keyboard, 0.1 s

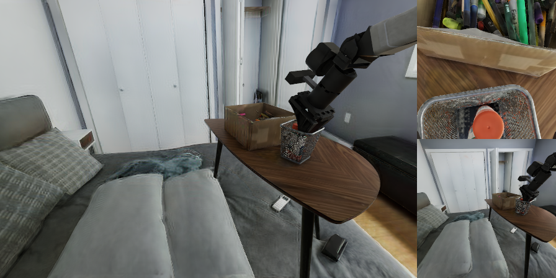R 290 227 544, -26 84 47, 87 -1 50, 38. Camera 316, -1 40 92, 100 2 0

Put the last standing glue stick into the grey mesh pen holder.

> d1 r5 s2 x1
